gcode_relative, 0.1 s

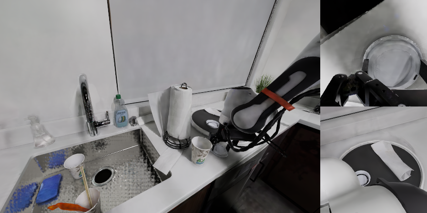R 445 61 18, 0 0 -100, 45 89 0, 76. Camera 143 555 473, 83 -36 -42, -38 -92 5

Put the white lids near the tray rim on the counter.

G91 G1 X0.1 Y0.0 Z0.3 A0.0 B-0.2 C0.0 S66.9
